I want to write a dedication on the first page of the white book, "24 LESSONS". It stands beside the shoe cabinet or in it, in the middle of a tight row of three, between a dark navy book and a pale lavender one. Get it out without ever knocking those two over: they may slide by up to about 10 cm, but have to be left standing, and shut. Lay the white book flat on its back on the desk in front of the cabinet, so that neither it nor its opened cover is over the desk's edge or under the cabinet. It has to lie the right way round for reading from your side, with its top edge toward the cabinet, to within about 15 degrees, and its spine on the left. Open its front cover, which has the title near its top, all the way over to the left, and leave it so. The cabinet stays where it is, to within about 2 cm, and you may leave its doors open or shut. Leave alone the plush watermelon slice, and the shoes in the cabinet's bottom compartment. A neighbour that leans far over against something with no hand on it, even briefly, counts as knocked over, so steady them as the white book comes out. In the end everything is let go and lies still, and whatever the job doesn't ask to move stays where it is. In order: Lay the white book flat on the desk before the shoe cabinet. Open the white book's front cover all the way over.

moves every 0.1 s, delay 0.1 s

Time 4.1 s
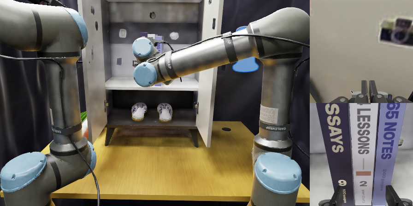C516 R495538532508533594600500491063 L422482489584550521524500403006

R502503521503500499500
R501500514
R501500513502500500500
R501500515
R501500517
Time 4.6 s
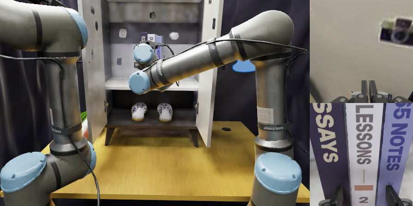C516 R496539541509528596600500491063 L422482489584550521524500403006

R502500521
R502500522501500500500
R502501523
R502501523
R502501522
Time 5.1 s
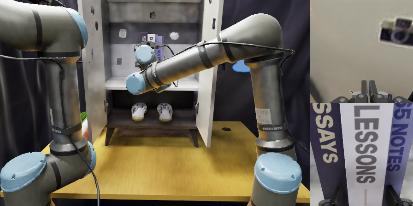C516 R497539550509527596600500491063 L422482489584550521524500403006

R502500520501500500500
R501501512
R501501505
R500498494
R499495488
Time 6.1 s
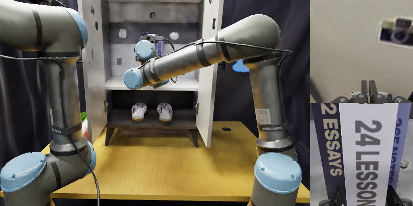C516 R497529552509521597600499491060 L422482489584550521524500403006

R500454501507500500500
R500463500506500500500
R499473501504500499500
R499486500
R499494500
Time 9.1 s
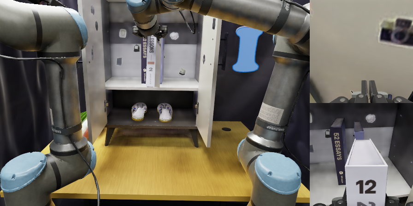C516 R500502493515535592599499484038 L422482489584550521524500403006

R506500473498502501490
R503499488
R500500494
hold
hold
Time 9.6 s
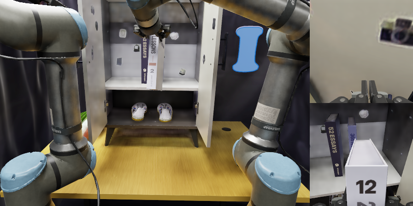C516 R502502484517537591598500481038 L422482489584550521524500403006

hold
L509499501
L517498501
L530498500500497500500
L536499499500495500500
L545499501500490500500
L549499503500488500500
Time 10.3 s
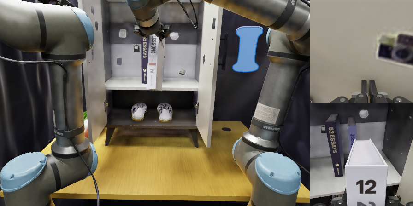C516 R502502484517537591598500481038 L432481489583550525529500404006

L552499507500485500500
L551499511500485500500
L549500518500485499500
L548499522500485499500
L544500528500484499500
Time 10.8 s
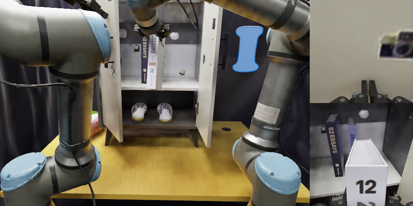C516 R502502484517537591598500481038 L454481495575550543550500413006

L542500531500483500500
L537500536500483500500
L533500538499484500500
L523501536499487500500
L518501532499489500500
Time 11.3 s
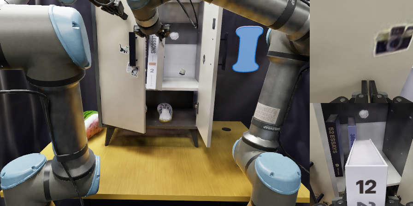C516 R502502484517537591598500481038 L471481512561550561571500430006

L513499529501490500500
L511499529500490500500
L505497520500491500500
L500494511499493501500
L491488489498495502500
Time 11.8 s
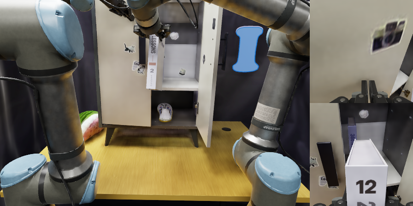C516 R502502484517537591598500481038 L475481522552551569580500440006

L485483474496496503500
L483483469496497502500
L486485475497498502500
L493493487
L497495494
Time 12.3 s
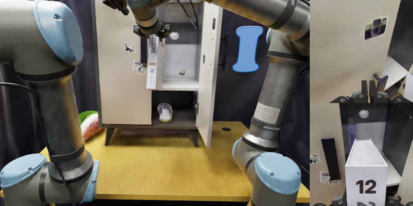C516 R502502484517537591598500481038 L469475513546556569583500444006

L500499499
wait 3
R498509500497502496490
R497518500495504493490
R493539501489507486490
R491551501486509482490
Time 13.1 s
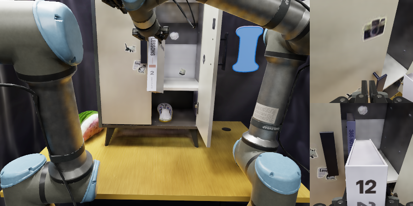C516 R501507484524541588597492478038 L469474512546556569583500444006

R488564501481511478490
R488566500480512478490
R487569500479512478490
R487569500479512479490
R486569500478512481490 L498506494497498501506
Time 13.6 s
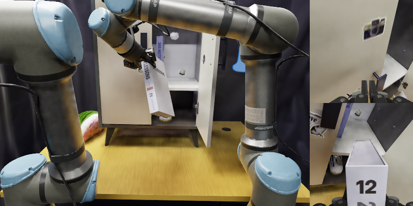C516 R496533484551551569585457470038 L469474512546556569583500444006

R487568501477512482490 L495512489494496502506
R486568501476512483490 L490521479489492503517
R487569501476512484490 L487527473486489504511
R486569502476512486490 L485531468483487505522
R486569504477512486490 L485532467483487506512
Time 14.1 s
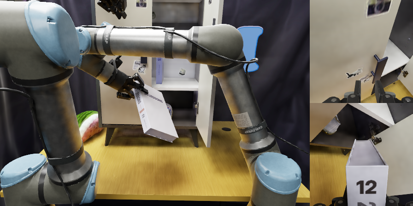C516 R489567485577554535562425479038 L465484503535569563590496456024

R485567508478512488490 L485531467483488506523
R485567510479511489490 L486531466483488505512
R484566515480510491490 L485531467483487505523
R484565518481509492490 L485531466483487505513
R485561518484508494490 L485530466483487506524
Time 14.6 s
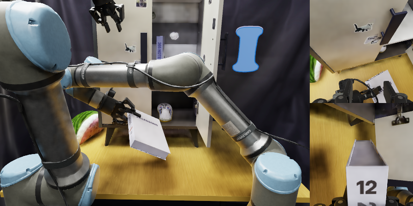C516 R482593489588548507548413495038 L458497489518585549596494473053

R488559516486508496490 L485530466483487505512
R492554510490505497490 L486529468484488505522
R496551507494504498490 L486529469484488505511
R500540502497501499490 L489524475487491504516
R501531501 L492519481490492503505
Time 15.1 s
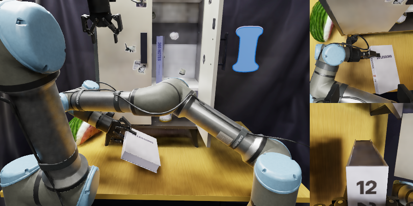C516 R478617495590543492544410505038 L452510474504596527600498493083

R502517499 L496510491495496502505
R501508499 L498504496498498501500
R501503499
R501502499
R501502499
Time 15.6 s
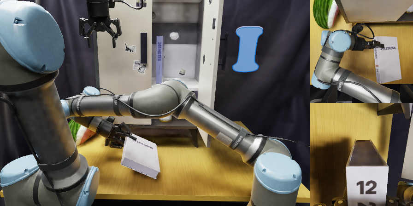C516 R478623495590544492544411506038 L450513471500598521600500498088

R501501499
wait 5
R500504500
R500508500501500500490
R500512500
R500513500502500500490
R499512500502500500490
R499512500
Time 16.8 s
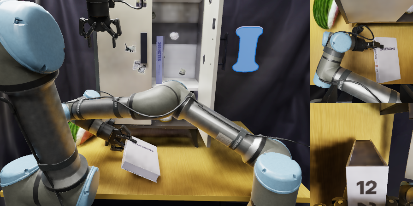C516 R478627495590543492544410505038 L450513471500598521600500498088

R499507499
R500504499
R500501499501499500517
R500502500501500500517
R500504499503500503532
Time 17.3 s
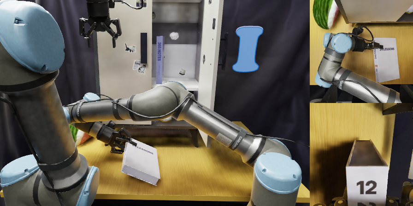C516 R478630495590543493544410504040 L450513471500598521600500498088

R501506499504501506527
R501509498505501508531
R498508499506501508519
R490505500504501506517
R483502500503500503505
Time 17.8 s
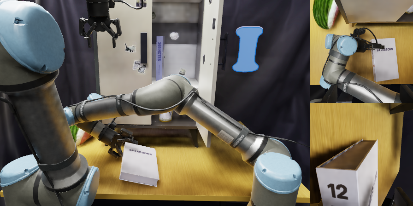C516 R478634494586551494551414498085 L450513471500598521600500498088

R478499501
R479501500
R478501501
R478501501
R480501501
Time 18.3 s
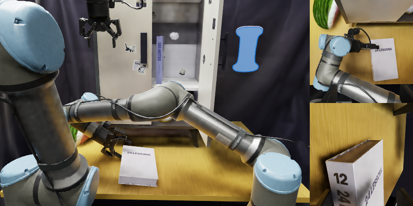C516 R468634495585553495552415497088 L450513471500598521600500498088

R482501501
R489501500
R494501500
hold
hold
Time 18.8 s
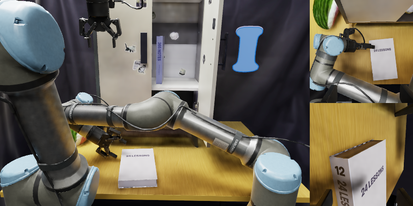C516 R464634495585553495552415497088 L450513471500598521600500498088

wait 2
R500491499
R500481499
R500461498500500501500
R500447498501499502500
R505446486507495508500
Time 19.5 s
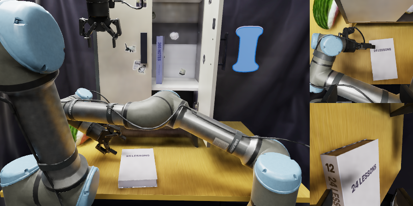C516 R464626495585552495552415497088 L450513471500598521600500498088

R507465485508495508500
R514467474514492512500
R516472468517489515500
R524471455523484520500
R533473455520485521500
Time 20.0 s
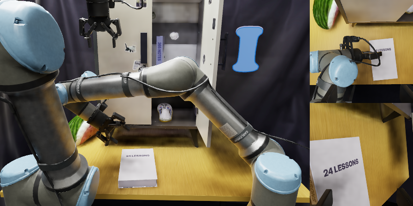C516 R469610484574565517567426489088 L450513471500598521600500498088

R542471456518486521500
R556468461511489517500
R563467464507491515500
R570465471501494511500 L502509500
R571465473499495510500 L503518499499501501500
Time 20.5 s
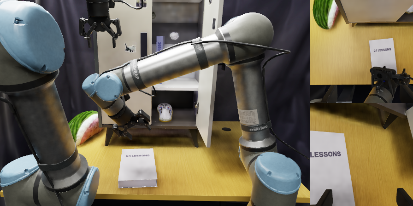C516 R492597466549576543586450491088 L450514471500598521600500498088

R573465477496496508500 L507537497499502502500
R575465478495496507500 L508548495500503503500
R577466481493497506500 L512564494500504504500
R577466482492497505500 L512570494500504504500
R578466483491498505500 L514575494500504504500
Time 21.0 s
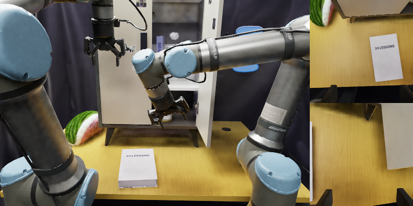C516 R529580455537585539592461500088 L455537469497598520600505494088

R579466484491498504500 L514575494500504505500
R579466484491498504500 L517573493500504507500
R578466484491498504500 L519571493500503509500
R578466484491498504500 L523568493500501511500
R578466484491498504500 L525566493500500513500
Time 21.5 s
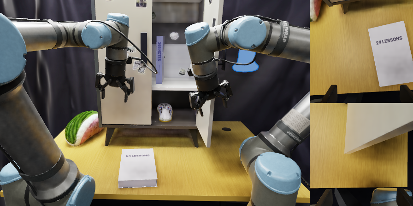C516 R564565448530591527594467508088 L462570466486597520598516489088

R570470486492498503500 L529564493501499516500
R562472487493499503500 L531562492501499518500
R544481491495499502500 L535558492501498521500
R532486493496499502500 L536556492501497523500
R514494497 L540552492502495525500
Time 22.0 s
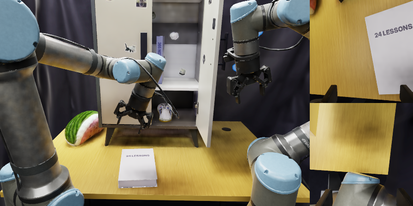C516 R588555443527595518595471513088 L475595463462590520591541491088

R507496499 L541550492503495526500
L543548492503495526500
L543548492502495526500
L541545492502495525500
L538543493502495524500
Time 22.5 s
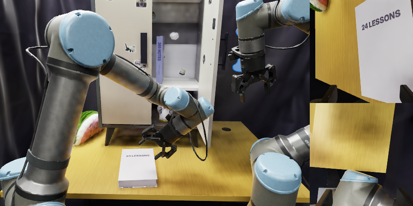C516 R591554442526595517595472514088 L493618460428567518568574499088

L528532495502496518500
L521523496501497512500
L510510498501499505500
L505504499
hold
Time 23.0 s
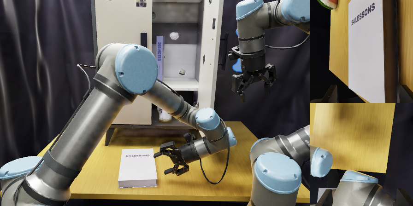C516 R591554442526595517595472514088 L503630458414549516550587504088

hold
hold
L494505499
L486511499
L480512497
L479509497
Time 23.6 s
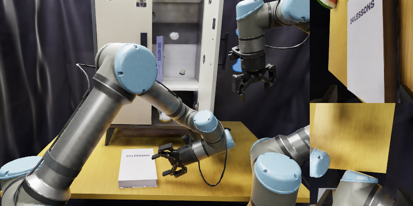C516 R591554442526595517595472514088 L500632457414549516550587504088

L483503495
L486500496
L490495497
L491492499
L493490500
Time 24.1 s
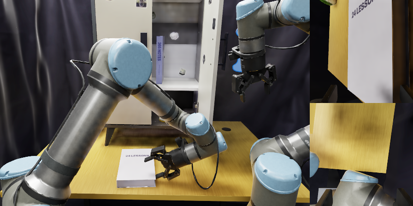C516 R591554442526595517595472514088 L494633455414549516550587504088

L493489500
L492487500499500500495
L490485501500500499495
L488479501500499494480
L487473501500499489485
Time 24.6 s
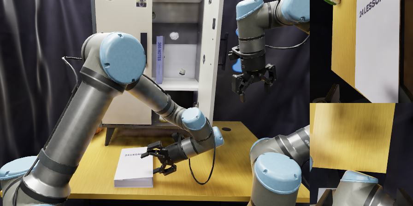C516 R591554442526595517595472514088 L489627456415550516551586504082

L482466499500498480468
L477463498500498474482
L469464497500497468470
L466467497500498466485
L461474496500498466478
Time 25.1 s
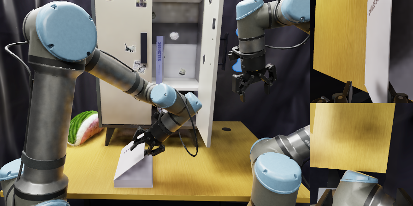C516 R591554442526595517595472514088 L480613455437577514578563506043

L460477496500499466490
L460485496500499466487
L462490497500499466500
L461499497499499466500
L458504497499500467500
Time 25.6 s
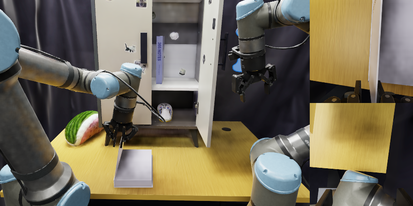C516 R591554442526595517595472514088 L461605453490599512599509508023

L456513496499500469507
L456518496499501472507
L459526497498501472516
L462530497498501472509
L469534497499501472517
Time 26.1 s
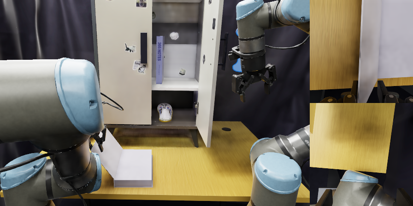C516 R591554442526595517595472514088 L441614451536593509593463507039

L475535497499502474509
L482535498499502477515
L486534498498502480507
L490529499499501484510
L493525499499501487500
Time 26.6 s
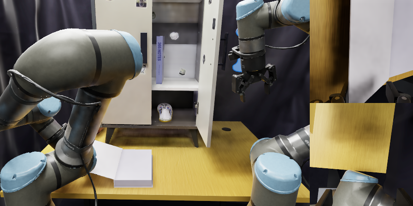C516 R591554442526595517595472514088 L433628450564577506576436506055

L496514500500501493500
L499506500
hold
hold
hold
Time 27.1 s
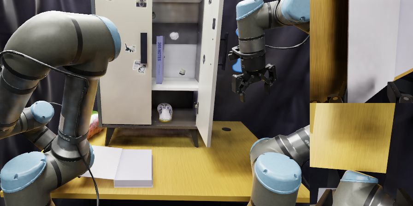C516 R591554442526595517595472514088 L432633450571571505570429505058

L492499500
L485499499
L477494498
L475489498
L478471499500500500506
L484458499500500500506
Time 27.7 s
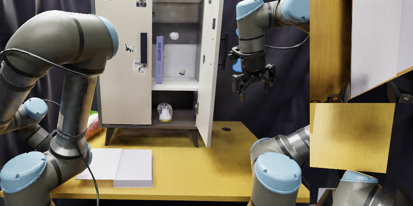C516 R591554442526595517595472514088 L424630449571571505570429505058

L489450499500500500510
L491453499500499500505
L493464500500500501506
L495474500
L497488500
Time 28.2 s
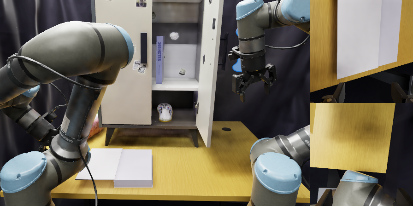C516 R591554442526595517595472514088 L420611449570571505571429506069

L498494500
hold
hold
hold
hold
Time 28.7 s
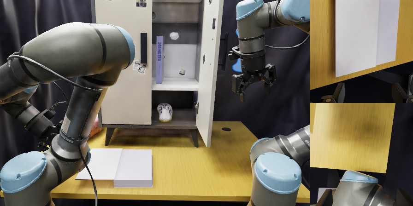C516 R591554442526595517595472514088 L420609449570571505571430505070

hold
hold
hold
hold
hold
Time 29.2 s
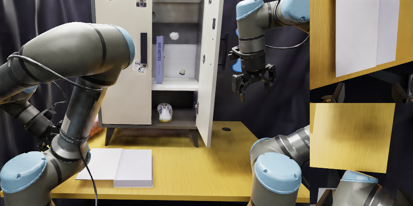C516 R591554442526595517595472514088 L419609449570571505571430505070

hold
hold
hold
hold
hold
